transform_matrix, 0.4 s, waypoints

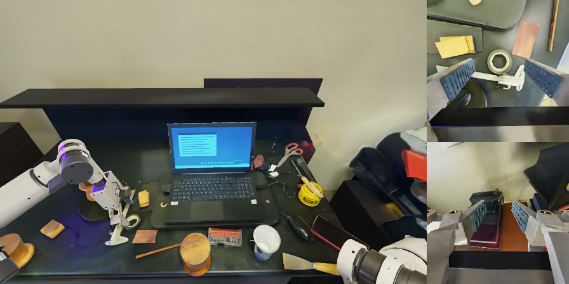R 213 -357 90, -20 -45 -87, 97 -24 -9, 44. L 539 294 66, 3 -17 -98, -98 -18 0, 75. Base. Camera 168 -1 676, 79 -2 -61, -2 -100 0
right matrix: 0.166 0.966 -0.197 0.213 0.858 -0.240 -0.453 -0.357 -0.485 -0.094 -0.869 0.090; gripper: 0.044
left matrix: 0.178 -0.984 0.029 0.539 -0.969 -0.181 -0.171 0.294 0.174 0.002 -0.985 0.066; gripper: 0.075
base: 0.000 0.000 0.000

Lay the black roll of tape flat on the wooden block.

right matrix: 0.167 0.966 -0.198 0.213 0.858 -0.241 -0.453 -0.357 -0.485 -0.095 -0.869 0.090
left matrix: 0.178 -0.984 0.029 0.539 -0.969 -0.180 -0.170 0.294 0.173 0.002 -0.985 0.060
